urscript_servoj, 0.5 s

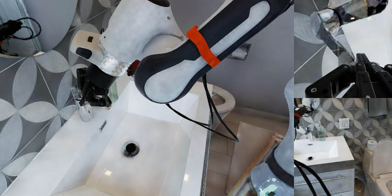R joints 59 -5 -20 -139 -5 171 -55, 474 387 285, 43 37 -82, -87 -5 -48, 0. Camera 58 501 644, 58 -48 -66, -64 -77 0
servoj([1.0286, -0.0933, -0.3535, -2.4322, -0.0915, 2.9775, -0.9548])
rq_move(254)

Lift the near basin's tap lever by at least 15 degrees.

servoj([1.0069, -0.1045, -0.3509, -2.4145, -0.1335, 2.9516, -0.9298])
rq_move(255)
